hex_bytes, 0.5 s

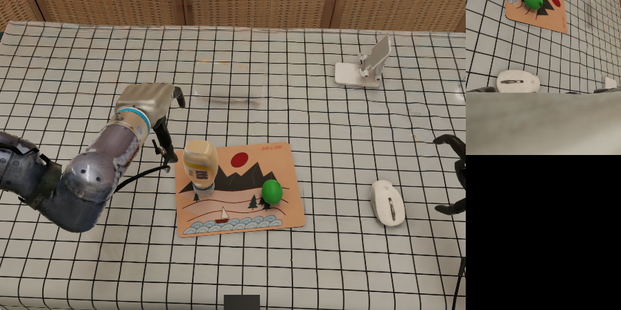R 355 677 368, -59 72 38, -2 -48 88, 104, tips -21 72 137, -29 161 139, -36 80 97, -44 81 71, -62 81 66. L -106 653 446, 41 91 -1, 7 -3 100, 103, tips 4 68 142, 16 159 145, 22 76 85, 36 80 71, 53 80 66. Camera 845, -1 85 52, 100 1 0

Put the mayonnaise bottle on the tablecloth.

80080080080080080000080080080080080080080080080080080080080080080075E7F78448597FA7F5000800800800800800800800800800800800800800800800
